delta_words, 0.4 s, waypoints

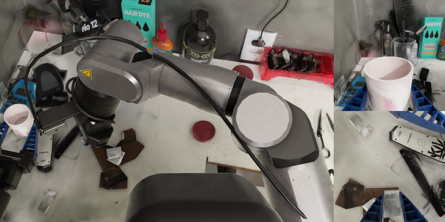R -165 764 365, -30 95 -9, -48 -7 87, 21. L -306 750 390, 20 0 98, 98 0 -20, 53. Camera 857, 1 87 49, 100 -1 0

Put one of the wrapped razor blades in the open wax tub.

R left 60 up 67 away 18 tipnear 9 cw 15 tipleft 23 close 21 L right 0 close 41
